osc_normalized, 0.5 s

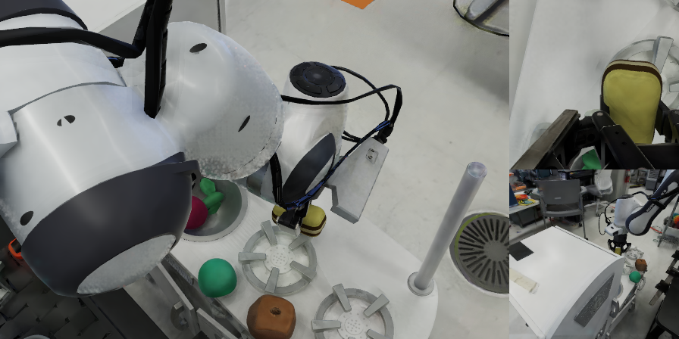R 644 -1 97, -1 0 -100, -91 -42 1, 41. Camera 257 -328 1017, 36 41 -84, 75 -66 0

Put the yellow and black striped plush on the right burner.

[0.000, -0.001, -0.003, 0.000, 0.000, 0.000, 0.98]
